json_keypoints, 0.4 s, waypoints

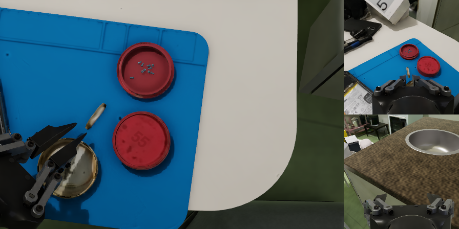R 296 -441 236, 74 32 -59, 40 -92 0, 90. L 237 287 27, 52 -50 -69, -68 -73 1, 13. Camera 167 188 715, 13 1 -99, 2 -100 -1
{"right": {"points": [206.7, -479.2, 306.8, 273.9, -390.7, 235.7, 317.3, -491.5, 235.8]}, "left": {"points": [174.3, 346.6, 109.9, 226.0, 274.5, 27.4, 248.5, 298.8, 27.0]}}

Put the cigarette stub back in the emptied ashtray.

{"left": {"points": [176.7, 334.9, 114.3, 232.7, 269.1, 29.5, 253.1, 294.8, 29.3]}}
